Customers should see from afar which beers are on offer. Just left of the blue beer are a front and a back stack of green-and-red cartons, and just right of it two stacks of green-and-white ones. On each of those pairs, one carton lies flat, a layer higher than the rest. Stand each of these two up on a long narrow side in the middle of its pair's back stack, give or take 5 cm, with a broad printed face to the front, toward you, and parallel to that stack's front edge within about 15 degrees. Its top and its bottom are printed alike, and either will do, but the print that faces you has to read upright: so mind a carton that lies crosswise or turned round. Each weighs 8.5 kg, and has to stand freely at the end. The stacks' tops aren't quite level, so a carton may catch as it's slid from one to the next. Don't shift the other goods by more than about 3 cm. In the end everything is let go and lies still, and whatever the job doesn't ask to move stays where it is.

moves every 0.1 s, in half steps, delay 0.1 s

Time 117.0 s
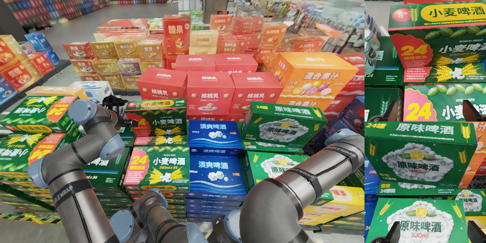C545 R660638337505576565600500492087 L424634375503581558600500494087

hold
hold
hold
hold
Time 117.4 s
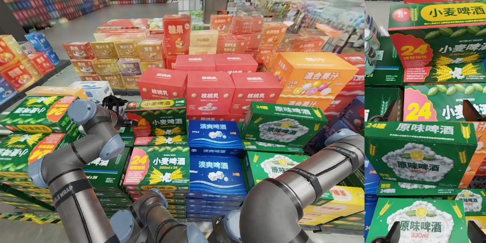C545 R660638337505576565600500492087 L424634375503581558600500494087

hold
hold
hold
hold
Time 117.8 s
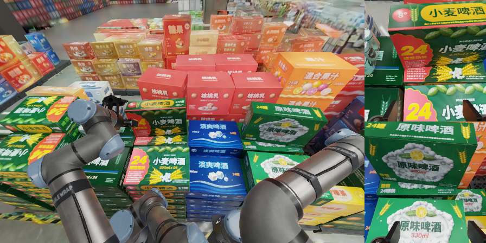C545 R660638337505576565600500492087 L424633375503581558600500494087

hold
hold
hold
hold
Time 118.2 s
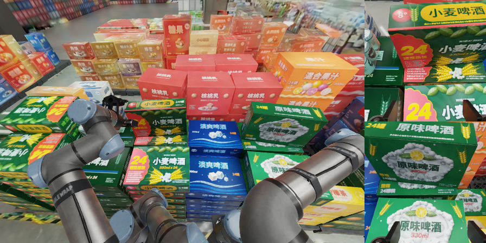C545 R660638337505576565600500492087 L424633375503581558600500494087

done
